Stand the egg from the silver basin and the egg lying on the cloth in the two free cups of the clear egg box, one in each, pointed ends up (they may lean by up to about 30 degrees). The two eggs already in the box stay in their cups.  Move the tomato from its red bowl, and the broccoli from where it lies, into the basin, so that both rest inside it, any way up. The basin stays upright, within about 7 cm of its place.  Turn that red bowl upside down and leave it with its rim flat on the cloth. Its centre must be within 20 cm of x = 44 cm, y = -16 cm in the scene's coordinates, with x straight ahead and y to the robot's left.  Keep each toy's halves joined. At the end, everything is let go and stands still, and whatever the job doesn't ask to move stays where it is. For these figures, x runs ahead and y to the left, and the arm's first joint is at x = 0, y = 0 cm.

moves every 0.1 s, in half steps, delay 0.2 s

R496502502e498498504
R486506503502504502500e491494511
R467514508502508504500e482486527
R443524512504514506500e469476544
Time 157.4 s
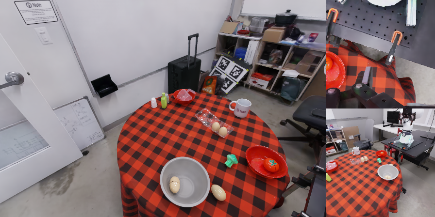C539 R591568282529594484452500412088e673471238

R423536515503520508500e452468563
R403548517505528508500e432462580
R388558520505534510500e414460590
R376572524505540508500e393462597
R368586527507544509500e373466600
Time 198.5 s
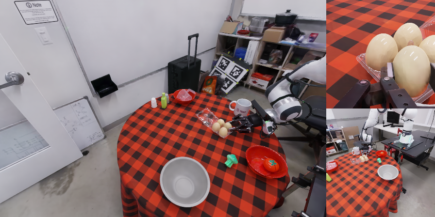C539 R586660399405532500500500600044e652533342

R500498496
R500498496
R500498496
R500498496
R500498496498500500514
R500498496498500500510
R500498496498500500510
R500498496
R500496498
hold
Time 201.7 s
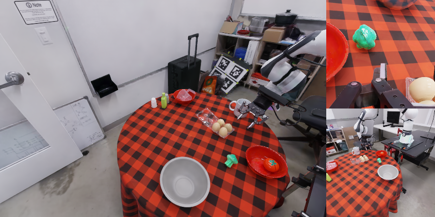C539 R595639383427547450435475571058e646516338

R521506463528442494500
R521506461528444494500
R523506461528444494500
R523508461530444494500
R525510464533444492500
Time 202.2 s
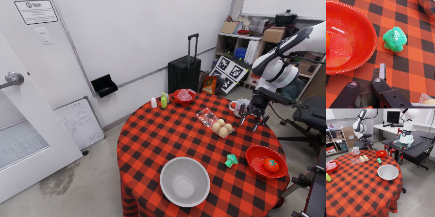C539 R597639375448557436415469542060e640512336

R523510463533444492500
R522510465532444494500
R522510465532442494505
R524510466532442494505
R524510468532442494506
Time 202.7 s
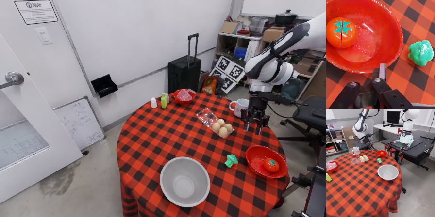C539 R599639366473569432405468505060e633504332

R522508467532442496500
R522508469530442496500
R522508471530442496500
R522508473530442496500
R520506473530442498500
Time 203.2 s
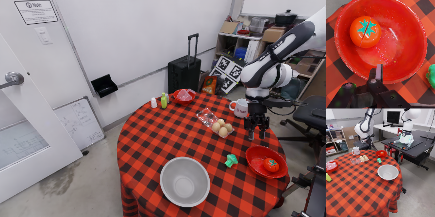C539 R602641358498579439408474470066e626496325

R518504475530442498500
R516504475530442498500
R516502477530440498500
R512502477530440498500
R509500479528440500505
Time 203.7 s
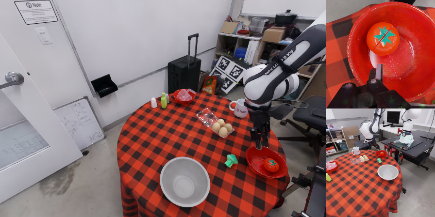C539 R605643351517586452420483442066e622489318

R507498478528442500505
R505498482528446500505
R503496486526452500500
R497496492522460499500
R492494503516472501500
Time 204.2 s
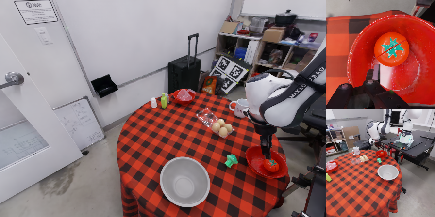C539 R609645342533591475447496415072e618483309

R489494507516476503500
R489496511516476503500
R491496509516474503500
R490498505516472501500
R485496507514476503500
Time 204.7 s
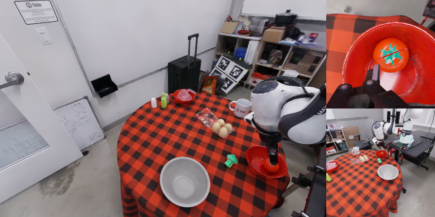C539 R611645339537592487460503408072e615480304

R483496513512482503500
R481494519510488505500
R480494525508492505500
R482494525506494504500
R482496525506494504500
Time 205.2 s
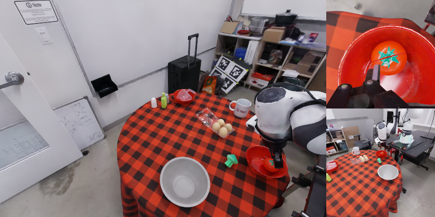C539 R612646336540592495470508405072e613480301

R484496523506494504500
R487498517504496502500
R491500511
R496502506
R500502504
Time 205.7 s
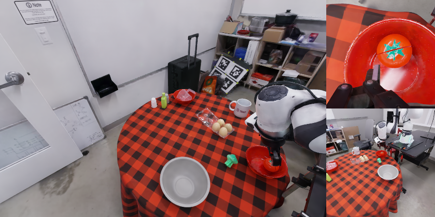C539 R610645339537593498473509404072e614479301

hold
R502504500
R502504498
R502504498
R502504498
R502504498
R502504498
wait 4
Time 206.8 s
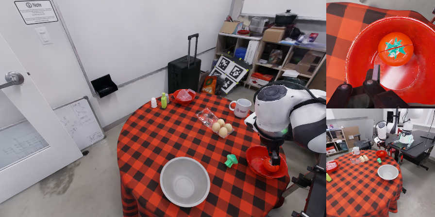C539 R609645339537593499473510404072e613479301

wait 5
R512522505502504500500
R521546509504508498500
R531568512504512500500
R531578514504512502500
R527578512504510502500
R515556511504506502500
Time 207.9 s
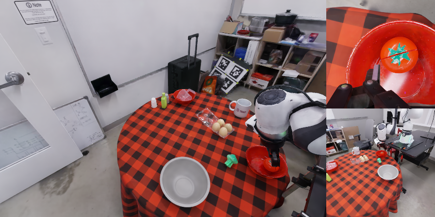C539 R613650340539592498469511406072e611483304

R511548509
R505538508
R506534506
R506530504
R506526504
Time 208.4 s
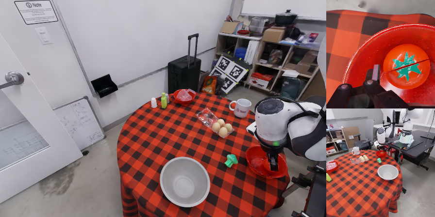C539 R617659341539592498466512407072e606491310

R504524504
R504522504
R504522504
R504518504
R502514504
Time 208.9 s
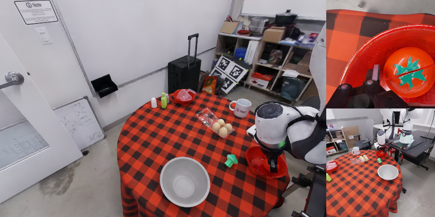C539 R618664341539592498466512407072e603495312

R500508504
R498504504
R496502504
R496500504
hold
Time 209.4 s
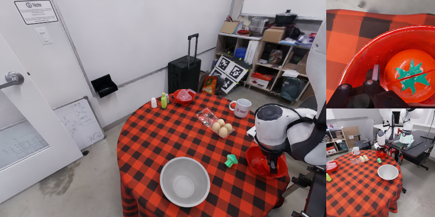C539 R619666341539592498466512407072e602497313

hold
hold
hold
R500500496
R500500496
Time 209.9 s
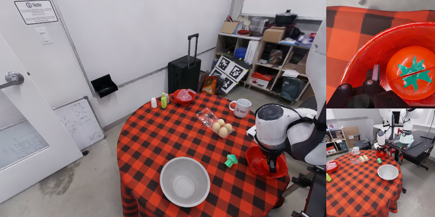C539 R618666342538593499466513407072e601498313

R500500496
hold
R502498498500502500460
R502498498500502500460
R500498498500500500460
R500498500500500500460
R500500498500500500460
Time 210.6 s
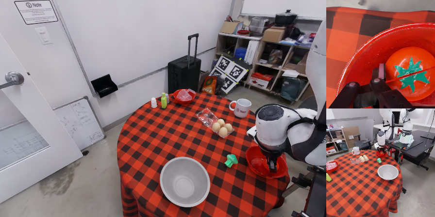C539 R619666341538593499465513407059e601498313

R500500500500500500460
R500500500500500500460
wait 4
R500462500500498500490
R500426500500494500490
R484388497500488500490
R470358494498484498490
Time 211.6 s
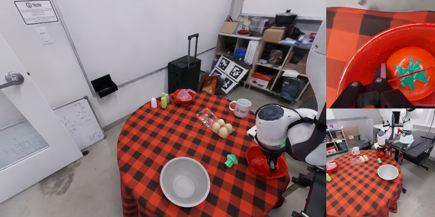C539 R618665341537593499465513407057e602496312

R445374486498484498490
R425402479498484498490
R416434472496486498490
R412462470496488498490
R412476472494490498490
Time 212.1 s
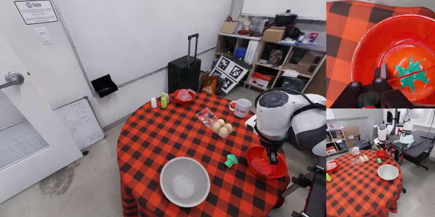C539 R610649341537593504472515405057e609483303

R411482480496490496490
R407482488496490496490
R404484490496490496490
R402486489496490496490
R403488487496490496490
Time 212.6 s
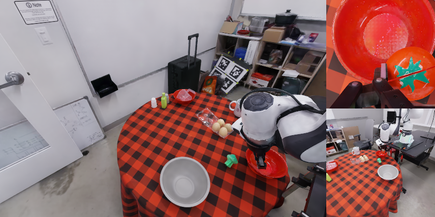C539 R593646336536593505478514403057e607481297

R401492487496490496490
R401496487496492496490
R401498485496492496490
R399500485494492496490
R399500485494492496490
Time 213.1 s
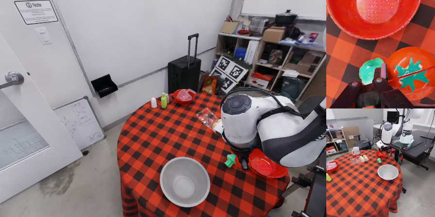C539 R575643333535593508484515402057e602482294

R399500485494492496490
R397500483494492496490
R397500481494492496490
R397500481494492496490
R395500481494490496490
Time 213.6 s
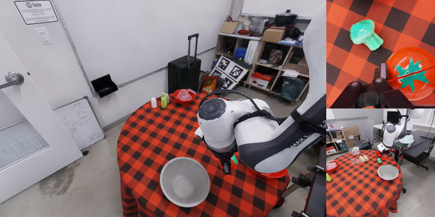C539 R557642330535593510489515402057e597485293

R397500481494492496490
R397504479494492494490
R395510479492492493490
R397514479492492495490
R413542482492492495490
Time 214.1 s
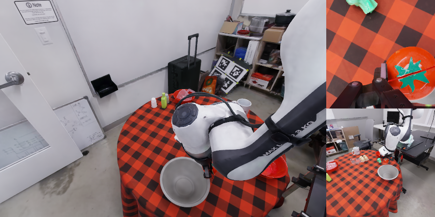C539 R540642327535593513494516401057e590491292

R433564485492494495490
R449578486492496495490
R464564492492496495490
R474558494492498495490
R480550499494498498490
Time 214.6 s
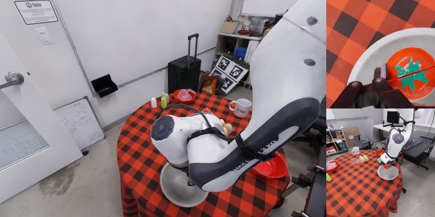C539 R527649324535593514498516401057e583500292

R484544499
R486540499
R486536499
R486530501
R486526501
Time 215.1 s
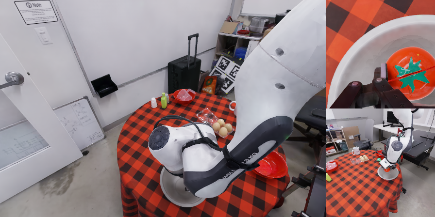C539 R526658324536592512498514401057e579507294

R486524503
R486524503
R488522503
R488518501
R488512501
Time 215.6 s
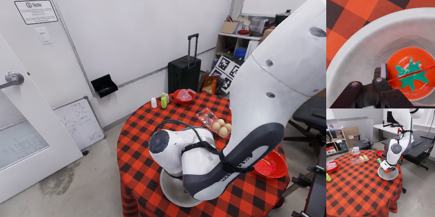C539 R526662324536593512498513401057e577511295

R488506501
R488504503
R488502503
R490504501
R494504502
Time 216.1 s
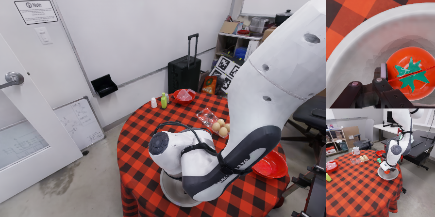C539 R525664324536593512498513401057e577512295

R498502500
hold
hold
R502498498
R504498498
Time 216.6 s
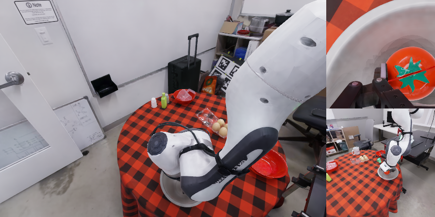C539 R524664324535593512499513401057e576513295

R504498498
R504498498
R504498498
R504498498
R504498498500502498514
R502498498500502498512
R502498498500502500512
R498498498500500500506
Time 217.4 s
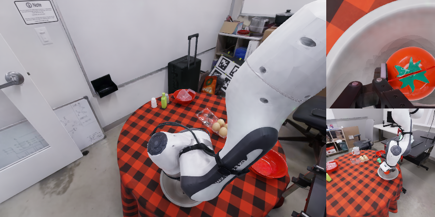C539 R524664324536593512500513401059e576513295

hold
hold
hold
hold
hold
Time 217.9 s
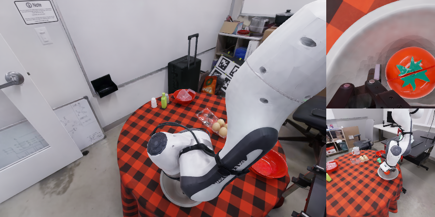C539 R524664324536593512500513401069e576512295

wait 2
R500460500496496502500
R498420500494492504500
R502378500490486505500
R512348497485482507500
R546370507481478509500
R577404519479476511500
R598440527477476510500
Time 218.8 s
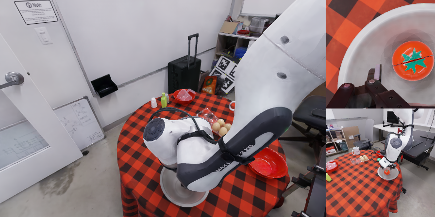C539 R521650326533594511506510401069e581504294

R602474529477476514500
R598492529479476517500
R594500528481476517500
R567500515485482513500
R563498514485480515500
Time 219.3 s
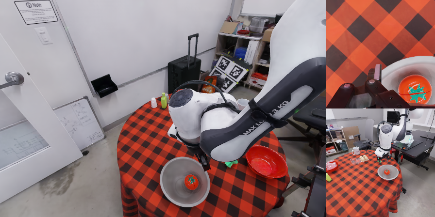C539 R535641333529596505519499402069e593492299

R563496516485478515500
R573496523485476517500
R557494518487484515500
R559494522487484515505
R561494522487480515505
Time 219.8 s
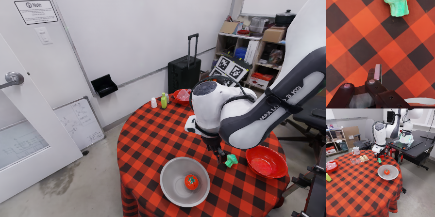C539 R551643340524597498532490406069e602489305

R564496526487478517500
R553496520489482515500
R547494517489486515500
R537494513491486513500
R531492510493486514500
